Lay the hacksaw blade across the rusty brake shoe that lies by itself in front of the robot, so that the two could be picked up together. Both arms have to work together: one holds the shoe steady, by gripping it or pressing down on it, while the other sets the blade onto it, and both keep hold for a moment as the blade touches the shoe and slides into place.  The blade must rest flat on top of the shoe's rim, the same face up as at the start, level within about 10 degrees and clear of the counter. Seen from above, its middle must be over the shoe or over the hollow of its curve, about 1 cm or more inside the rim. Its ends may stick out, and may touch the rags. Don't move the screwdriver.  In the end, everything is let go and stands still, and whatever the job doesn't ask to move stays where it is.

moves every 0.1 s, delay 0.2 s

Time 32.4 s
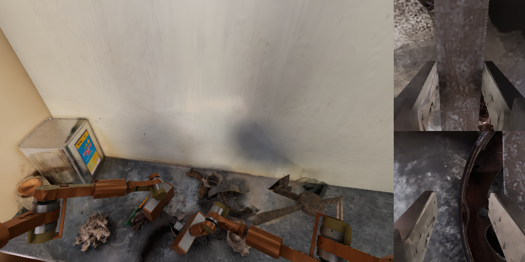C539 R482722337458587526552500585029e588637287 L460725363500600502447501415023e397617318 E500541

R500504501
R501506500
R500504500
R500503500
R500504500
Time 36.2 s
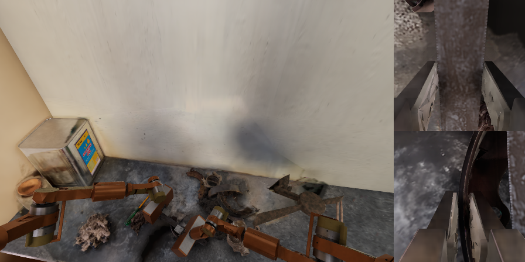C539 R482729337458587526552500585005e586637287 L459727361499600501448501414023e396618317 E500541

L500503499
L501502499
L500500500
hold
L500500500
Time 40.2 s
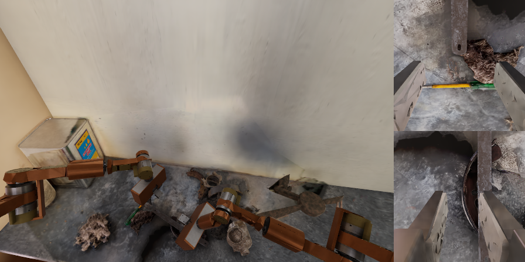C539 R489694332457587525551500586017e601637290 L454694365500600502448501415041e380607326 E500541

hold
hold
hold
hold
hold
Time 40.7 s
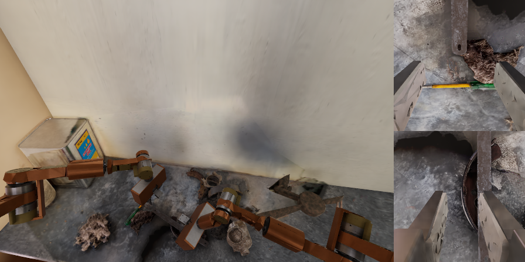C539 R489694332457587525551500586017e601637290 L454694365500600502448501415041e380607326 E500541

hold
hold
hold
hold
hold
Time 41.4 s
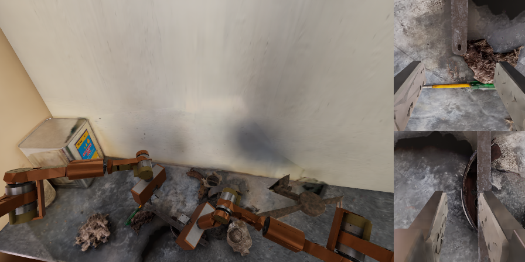C539 R489694332457587525551500586017e601637290 L454694365500600502448501415041e380607326 E500541

done
